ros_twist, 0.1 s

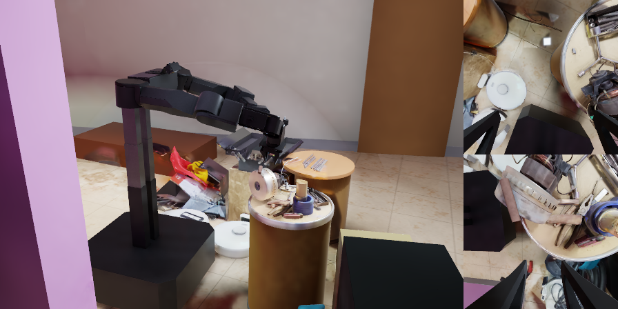R 581 -41 234, -14 22 -97, 99 -4 -15, 39. L 510 255 211, 29 12 -95, 39 -92 0, 99. Camera 1016 -1652 869, -34 88 -34, 93 36 0

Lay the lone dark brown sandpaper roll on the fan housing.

right_twist: {linear: {x: 0.021, y: -0.017, z: 0.022}, angular: {x: 0.01, y: -0.03, z: -0.11}}
right_gripper: {position: 0.040}
left_twist: {linear: {x: 0.000, y: 0.000, z: 0.000}, angular: {x: 0.00, y: 0.00, z: 0.00}}
left_gripper: {position: 0.100}
